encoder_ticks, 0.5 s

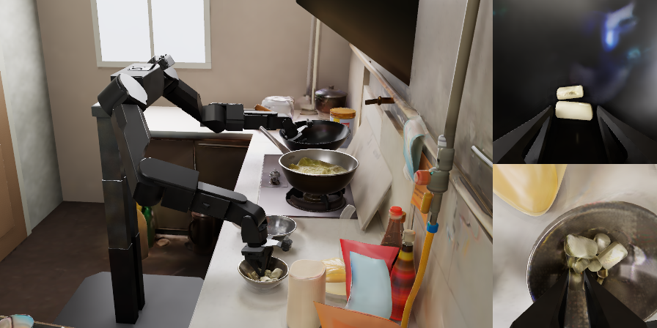R joints -42 51 60 -66 -77 -27 57, 476 -457 16, 18 -6 -98, -29 -96 0, 22. L joints 41 -35 -18 47 38 7 -54, 590 510 76, 51 18 -84, 32 -95 -1, 68. Camera 567 -1764 830, -10 93 -34, 99 11 0
1566,2625,2732,1297,1167,1746,2700,22,2513,1650,1840,2588,2486,2132,1439,68

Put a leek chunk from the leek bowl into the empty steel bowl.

1558,2640,2725,1280,1165,1744,2718,17,2490,1630,1849,2689,2489,2179,1376,69
